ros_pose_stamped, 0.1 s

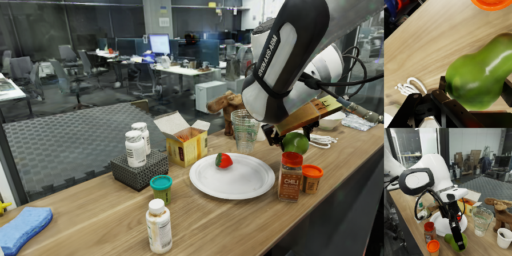R 505 -207 73, -7 -46 -89, 66 65 -39, 63. Camera 289 432 376, 63 -68 -37, -74 -67 -4
pose: {position: {x: 0.5046, y: -0.2067, z: 0.0732}, orientation: {x: 0.350, y: 0.906, z: -0.233, w: 0.053}}
gripper: {position: 0.0635}

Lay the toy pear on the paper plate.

pose: {position: {x: 0.5253, y: -0.1688, z: 0.0832}, orientation: {x: 0.342, y: 0.906, z: -0.242, w: 0.065}}
gripper: {position: 0.0237}
